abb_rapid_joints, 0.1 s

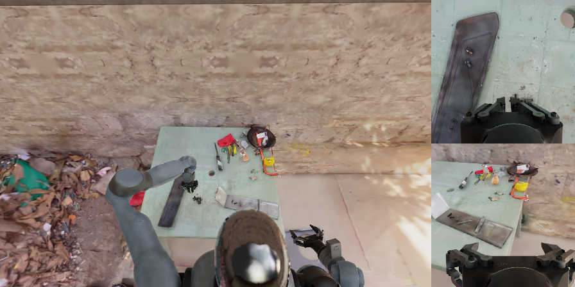R joints -118 72 69 135 26 -29 -30, 292 -326 176, 77 23 -59, 25 -97 -4, 103. L joints -34 -57 97 -76 -161 36 -47, 537 220 53, 2 2 -100, 8 -100 -2, 10. Camera -84 56 1256, 64 1 -77, 1 -100 -1
T_ROB_R: MoveAbsJ [-118.3,71.8,69.2,135.0,26.5,-29.0,-30.4], vmax, fine, tool0;
T_ROB_R: g_MoveTo 103.2;
T_ROB_L: MoveAbsJ [-33.8,-56.5,96.7,-75.7,-160.8,36.2,-46.5], vmax, fine, tool0;
T_ROB_L: g_MoveTo 9.9;

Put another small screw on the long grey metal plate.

T_ROB_L: MoveAbsJ [-32.2,-56.5,94.9,-75.8,-161.9,34.9,-48.0], vmax, fine, tool0;
T_ROB_L: g_MoveTo 9.1;
